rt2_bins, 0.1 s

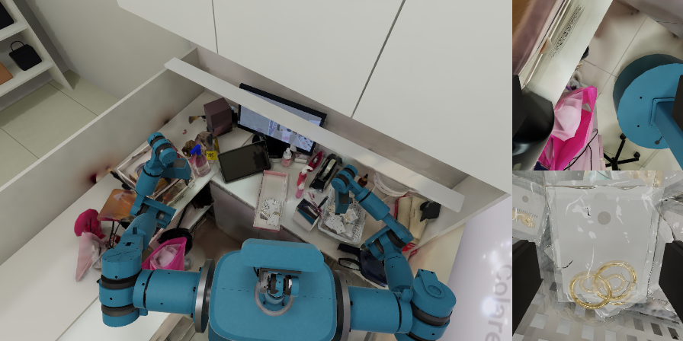R 497 -323 60, -5 -9 -99, -100 4 4, 59. L 470 405 230, 4 -3 -100, -2 -100 3, 72. Camera -110 48 1288, 53 2 -85, 8 -100 2

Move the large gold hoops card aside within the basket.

0 128 128 127 128 128 128 53 128 128 128 128 128 128 0
